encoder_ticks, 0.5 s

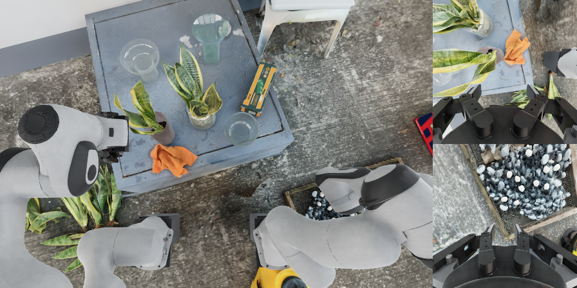R joints -57 20 -1 -161 4 181 -10, 178 -566 265, -1 1 -100, -99 11 1, 38. L joints 0 -53 -1 -147 1 106 44, 325 278 721, 20 2 -98, -98 -1 -20, 85. Camera 127 -37 1394, 26 2 -97, -1 -100 -2
1404,2280,2041,211,2097,4105,1931,38,2051,1451,2042,379,2059,3251,2548,85

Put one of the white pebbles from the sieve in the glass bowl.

1186,2512,2052,361,2061,4198,1849,38,2051,1451,2042,379,2059,3251,2548,85
